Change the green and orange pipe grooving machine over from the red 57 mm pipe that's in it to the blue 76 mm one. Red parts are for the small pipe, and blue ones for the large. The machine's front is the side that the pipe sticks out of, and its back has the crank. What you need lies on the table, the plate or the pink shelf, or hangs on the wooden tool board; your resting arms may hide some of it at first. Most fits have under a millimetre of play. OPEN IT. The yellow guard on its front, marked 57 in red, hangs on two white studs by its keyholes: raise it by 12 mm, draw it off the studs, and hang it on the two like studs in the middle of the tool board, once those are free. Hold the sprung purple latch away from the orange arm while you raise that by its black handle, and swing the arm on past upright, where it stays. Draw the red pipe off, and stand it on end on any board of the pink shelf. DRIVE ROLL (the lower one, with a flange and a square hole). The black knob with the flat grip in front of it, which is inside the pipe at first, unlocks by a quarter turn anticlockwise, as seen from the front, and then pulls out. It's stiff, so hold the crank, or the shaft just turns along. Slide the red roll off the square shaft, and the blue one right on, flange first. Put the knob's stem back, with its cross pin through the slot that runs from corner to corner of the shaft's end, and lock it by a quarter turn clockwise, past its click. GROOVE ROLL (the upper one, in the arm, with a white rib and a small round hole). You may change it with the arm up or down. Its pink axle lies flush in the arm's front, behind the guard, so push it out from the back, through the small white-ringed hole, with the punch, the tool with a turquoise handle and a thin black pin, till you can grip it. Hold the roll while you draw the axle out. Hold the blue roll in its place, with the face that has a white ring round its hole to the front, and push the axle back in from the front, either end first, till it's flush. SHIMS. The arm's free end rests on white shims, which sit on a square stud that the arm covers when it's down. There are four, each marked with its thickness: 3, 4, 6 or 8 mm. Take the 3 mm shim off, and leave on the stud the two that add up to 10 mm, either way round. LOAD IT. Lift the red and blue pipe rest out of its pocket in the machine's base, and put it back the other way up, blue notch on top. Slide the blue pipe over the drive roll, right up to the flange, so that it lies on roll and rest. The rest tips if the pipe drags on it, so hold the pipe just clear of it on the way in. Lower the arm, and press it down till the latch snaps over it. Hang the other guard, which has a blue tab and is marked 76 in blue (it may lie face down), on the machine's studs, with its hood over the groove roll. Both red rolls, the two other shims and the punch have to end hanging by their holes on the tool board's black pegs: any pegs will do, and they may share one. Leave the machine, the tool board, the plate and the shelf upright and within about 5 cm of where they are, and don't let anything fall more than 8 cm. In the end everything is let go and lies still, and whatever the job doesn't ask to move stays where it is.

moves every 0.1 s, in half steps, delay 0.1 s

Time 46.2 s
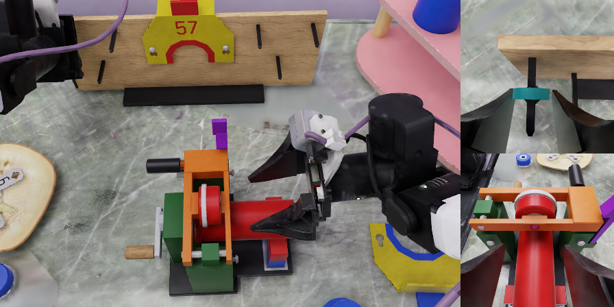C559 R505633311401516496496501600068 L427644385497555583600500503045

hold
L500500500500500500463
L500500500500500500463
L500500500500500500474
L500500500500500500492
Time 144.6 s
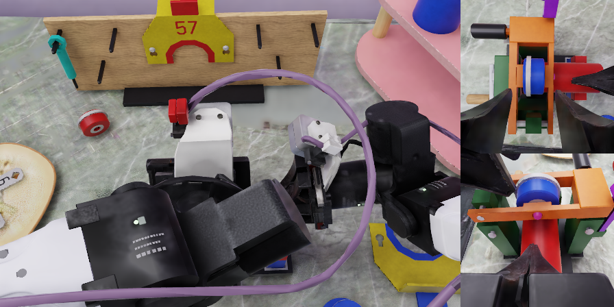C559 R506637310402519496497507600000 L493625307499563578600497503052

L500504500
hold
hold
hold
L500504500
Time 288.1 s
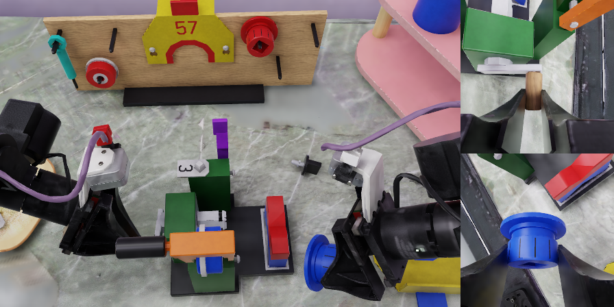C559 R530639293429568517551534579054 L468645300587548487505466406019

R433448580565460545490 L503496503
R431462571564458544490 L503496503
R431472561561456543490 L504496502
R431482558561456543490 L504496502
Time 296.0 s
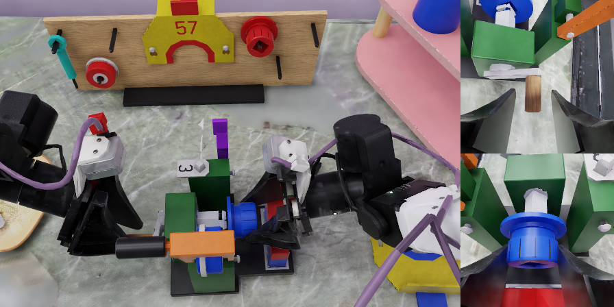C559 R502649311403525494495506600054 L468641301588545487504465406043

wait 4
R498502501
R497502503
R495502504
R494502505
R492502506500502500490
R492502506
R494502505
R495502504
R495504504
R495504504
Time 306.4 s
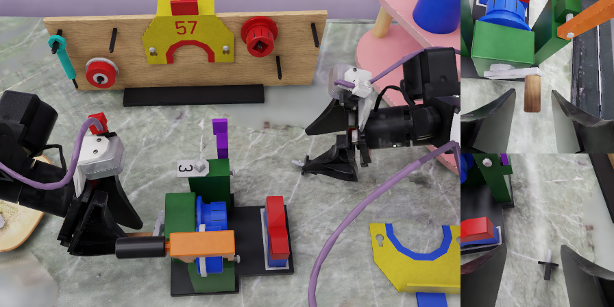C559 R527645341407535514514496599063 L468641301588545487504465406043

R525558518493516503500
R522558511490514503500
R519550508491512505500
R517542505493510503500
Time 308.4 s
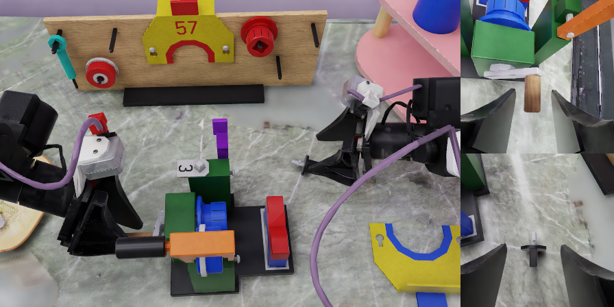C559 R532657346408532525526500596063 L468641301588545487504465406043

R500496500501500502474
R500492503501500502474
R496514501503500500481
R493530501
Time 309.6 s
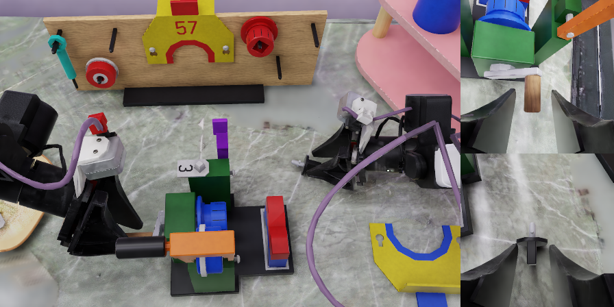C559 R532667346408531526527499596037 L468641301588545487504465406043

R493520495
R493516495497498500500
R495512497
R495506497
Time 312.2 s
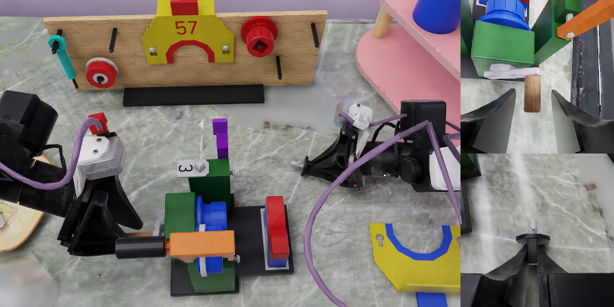C559 R532670345408531525526501596010 L468641301588545487504465406043

R500486500
R500474497497500500491
R502464499
R500452500502500499491
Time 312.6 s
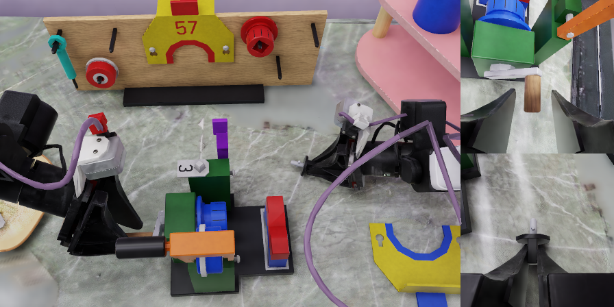C559 R532670345408531525527502596010 L468641301588545487504465406043

R501452504
R500454510507500499491
R500464510507500499491
R500470510507500499491
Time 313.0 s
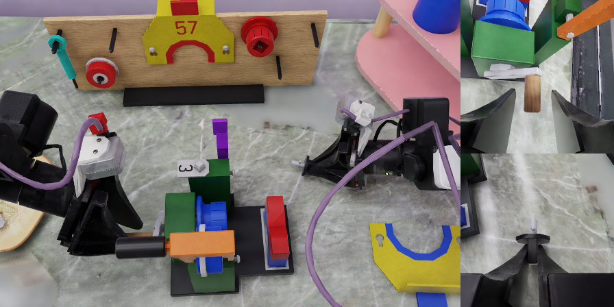C559 R532667344408531524527503596010 L468641301588545487504465406043

R500470510507500499491
R500470510507500499491
R500472510507500499491
R500478510507500499491
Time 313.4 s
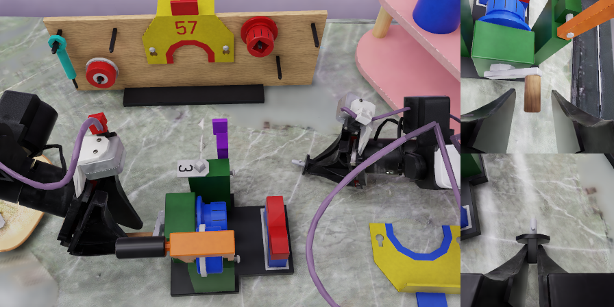C559 R532666344408531524527503596010 L468641301588545487504465406043

R501490504
hold
R502506499
R500504500
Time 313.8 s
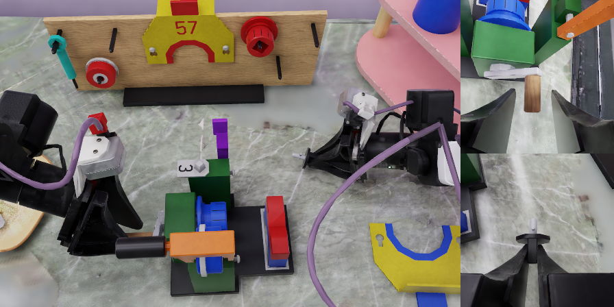C559 R531663345408530525526501596010 L468641301588545487504465406043

R500504500
R500504500
R500504500
R500504500
R500504500
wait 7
R481484474494496499491
R463464448490492500491
R449434428492488493491
R445412416497486490491
R449402415507484487491
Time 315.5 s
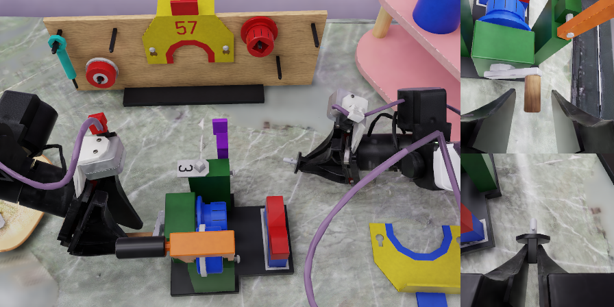C559 R527660341408532521523500597010 L468641301588545487504465406043

R454410408513482487491
R464458401511482488491
R470502396507480489491
R481534410500484490491
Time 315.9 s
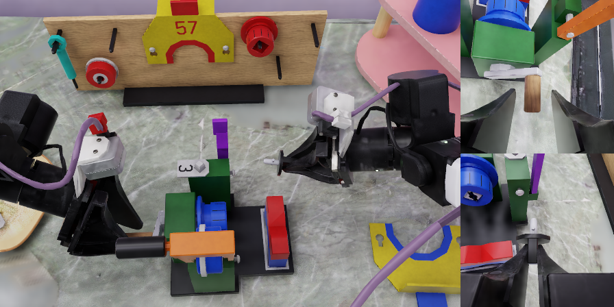C559 R517641328407533515510485598010 L468641301588545487504465406043

R483550429494486489491
R484548449492488491491
R485542459492490491491
R479532468492494493491
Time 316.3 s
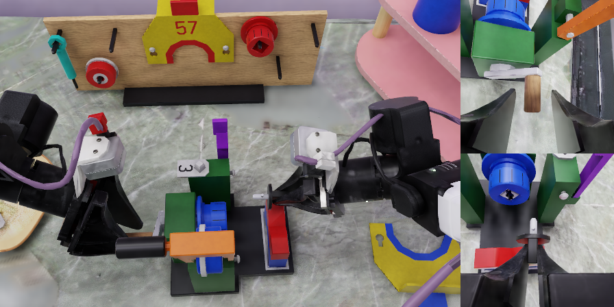C559 R513646318407537507501485599010 L468641301588545487504465406043

R480530475492496493491
R481528479491498495491
R485522484490500498491
R486518486490500498491
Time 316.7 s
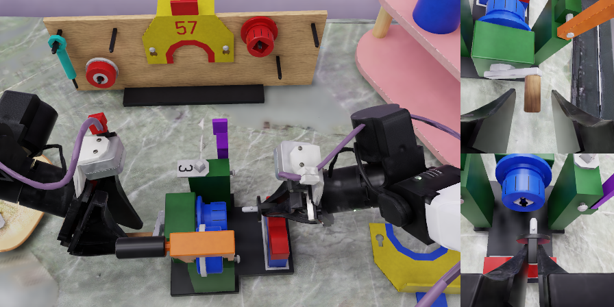C559 R509647314408539503496485599010 L468641301588545487504465406043

R487516484490500500491
R487514484490500500491
R487514484490500500491
R493516488490500498491
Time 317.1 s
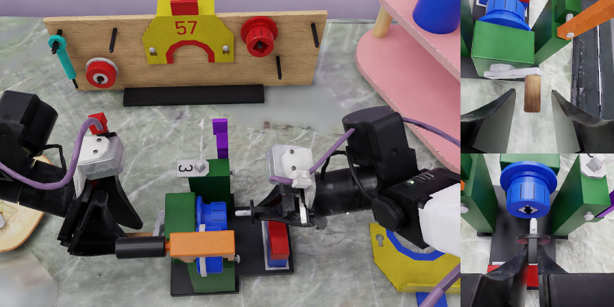C559 R507647313408539501495485599010 L468641301588545487504465406043

R497516490490500498491
R501518494490502498491
R502516493490502498491
R502516496492502499491
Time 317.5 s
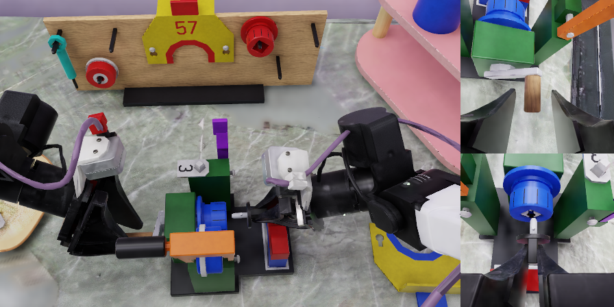C559 R506647312408538500494486599010 L468641301588545487504465406043

R502514496492502499491
R502514496493502498491
R502510496
R502506496
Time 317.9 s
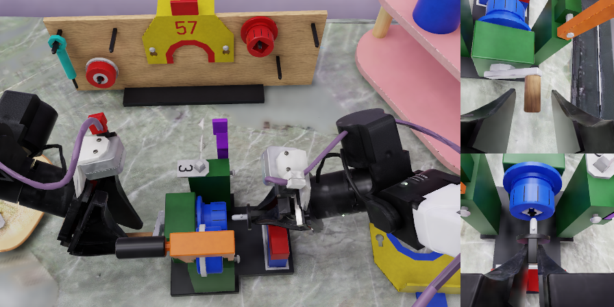C559 R506649312408539500495489599010 L468641301588545487504465406043

hold
hold
hold
hold
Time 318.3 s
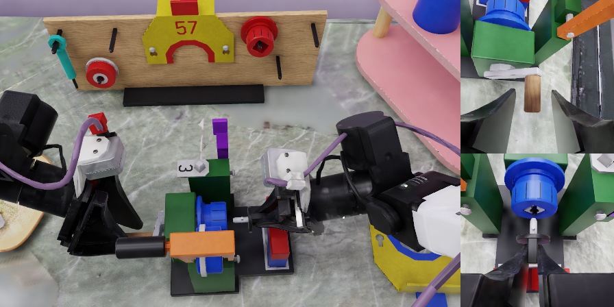C559 R506649311408539500495490599010 L468641301588545487504465406043

hold
R497496500
R494494499
R492490499500498500491
R490488500
R491488502
R494488505
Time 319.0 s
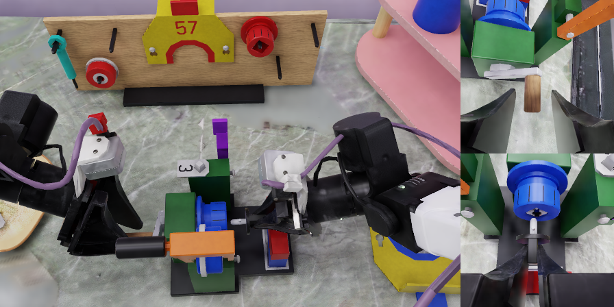C559 R505650311408540499494490599010 L468641301588545487504465406043

R497488505
R498488507
R498488507
R498486507
R498486507
R498488507
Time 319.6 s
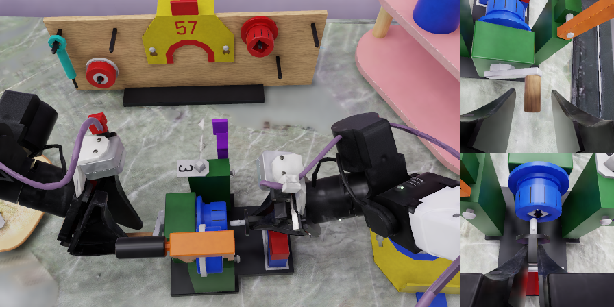C559 R505649310408540498494490599010 L468641301588545487504465406043

R498490507
R500494503
hold
hold
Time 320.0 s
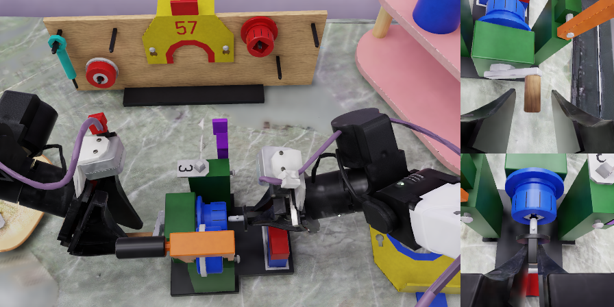C559 R505648311408539499494489599010 L468641301588545487504465406043

hold
hold
hold
hold
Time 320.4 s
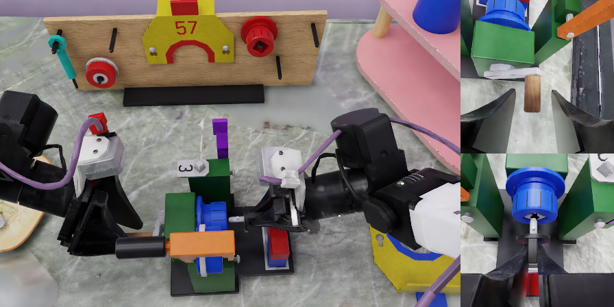C559 R505648311408540499494490599010 L468641301588545487504465406043

R498500501502500499491
R497502503
R497504503502502496491
R496506501
R492506499
R489504499
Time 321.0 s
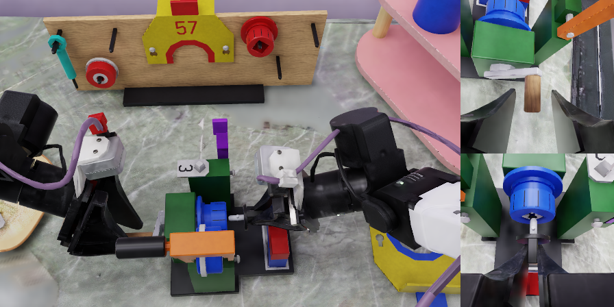C559 R504648312409541500495489599010 L468641301588545487504465406043

R489502499
R487500500
R490500500
R491500502
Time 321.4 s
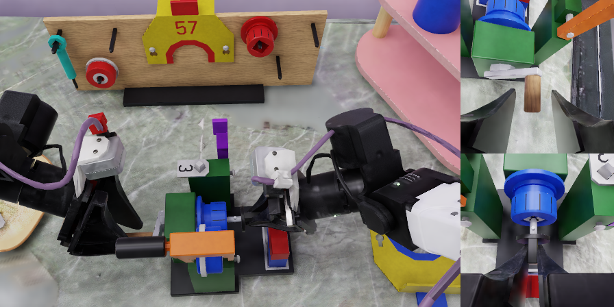C559 R504648311409542500495490599010 L468641301588545487504465406043

R494500502
R494500502
R493502501
R494502502
R494502502
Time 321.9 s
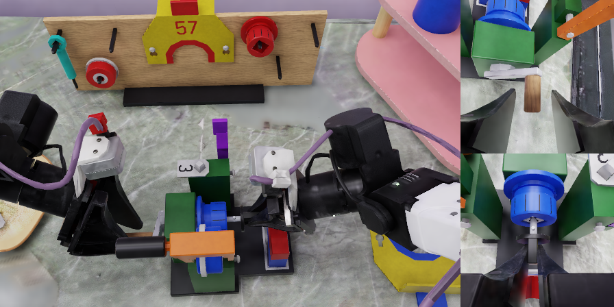C559 R503648311409542500495490599010 L468641301588545487504465406043

R494500502
R496500501
hold
hold
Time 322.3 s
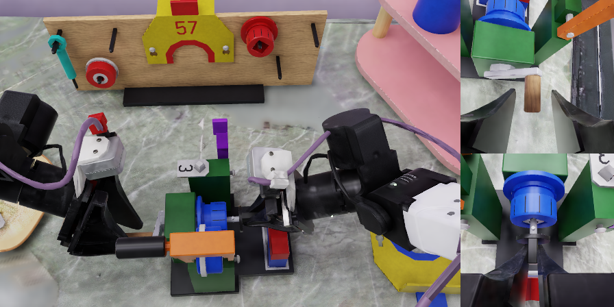C559 R503649311409542500495490599010 L468641301588545487504465406043

hold
R496498501
R491498502
R487498500
R483498501
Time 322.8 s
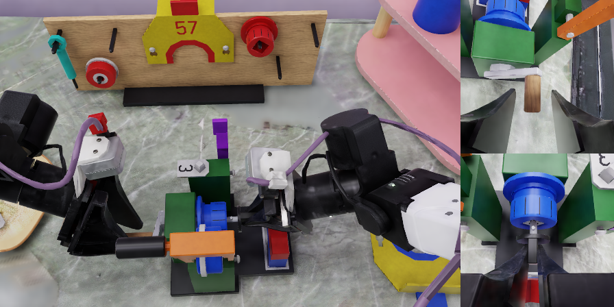C559 R502649311409542500495490599010 L468641301588545487504465406043

R486498501
R484496500
R484496500
R487496500
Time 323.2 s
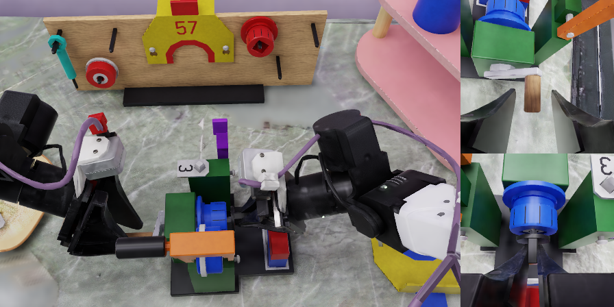C559 R500649311409542499494489599010 L468641301588545487504465406043

R491496502
R496496501
hold
R498496501
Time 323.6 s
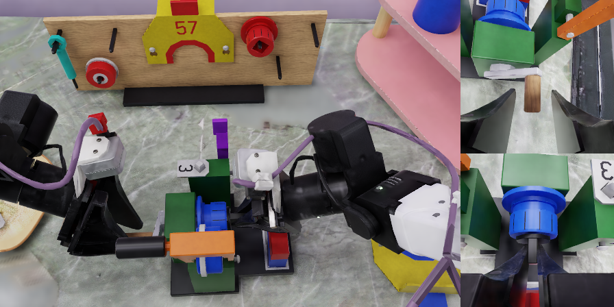C559 R499649311409542500495489599010 L468641301588545487504465406043

R498496501
hold
hold
hold
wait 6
